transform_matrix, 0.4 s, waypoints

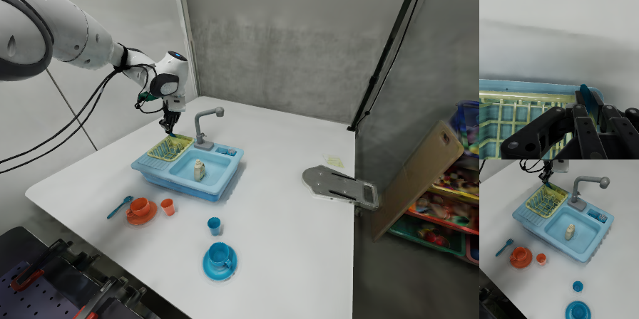R 747 234 132, -4 38 -92, 99 12 0, 15. Camera 212 -390 564, 70 34 -63, 43 -90 0
matrix: -0.108 0.993 -0.044 0.747 0.918 0.117 0.379 0.234 0.381 0.000 -0.924 0.132; gripper: 0.015

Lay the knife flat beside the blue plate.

matrix: -0.102 0.994 -0.050 0.738 0.920 0.113 0.376 0.239 0.379 -0.007 -0.925 0.185; gripper: 0.000
